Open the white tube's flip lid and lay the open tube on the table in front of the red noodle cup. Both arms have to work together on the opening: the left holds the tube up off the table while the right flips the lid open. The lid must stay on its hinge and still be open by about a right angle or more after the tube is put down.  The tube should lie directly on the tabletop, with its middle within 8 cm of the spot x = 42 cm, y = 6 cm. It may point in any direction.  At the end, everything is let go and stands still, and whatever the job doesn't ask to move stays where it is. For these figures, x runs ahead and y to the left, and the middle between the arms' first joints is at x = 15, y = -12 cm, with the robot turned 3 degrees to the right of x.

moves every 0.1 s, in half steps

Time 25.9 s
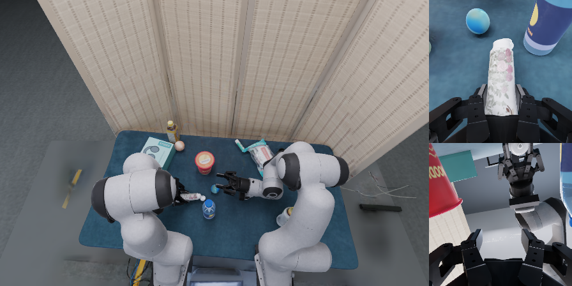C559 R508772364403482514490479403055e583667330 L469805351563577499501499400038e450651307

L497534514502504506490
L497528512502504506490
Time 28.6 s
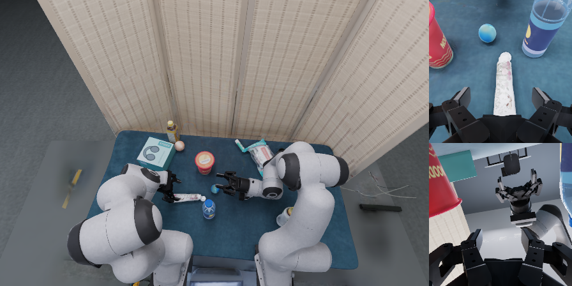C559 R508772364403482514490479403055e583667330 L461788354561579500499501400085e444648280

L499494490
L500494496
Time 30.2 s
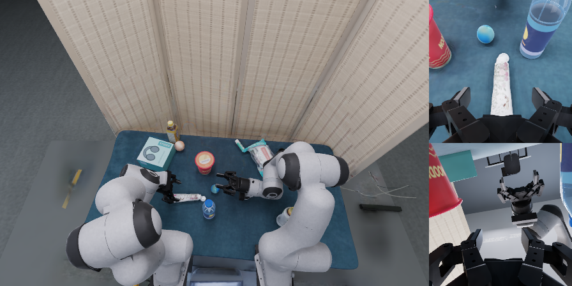C559 R508772364403482514490479403055e583667330 L461787353561579500500500400085e444648278

hold
hold
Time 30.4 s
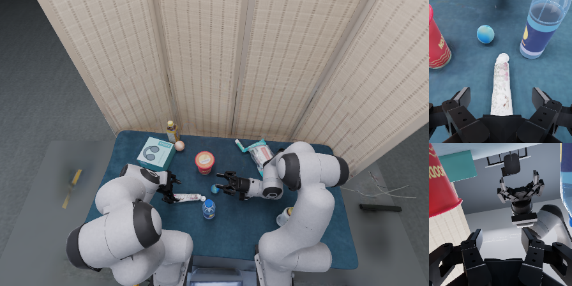C559 R508772364403482514490479403055e583667330 L461787353561579500500500400085e444648278

done
